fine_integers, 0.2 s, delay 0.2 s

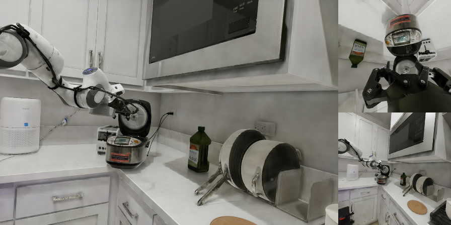R 658 301 295, 69 32 -65, -42 91 0, 87. Camera 63 -697 391, 69 72 -4, 72 -69 8
65840,30143,29529,-4916,22296,2246,8671

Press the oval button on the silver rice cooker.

66125,30253,29627,-4887,22273,2276,8660
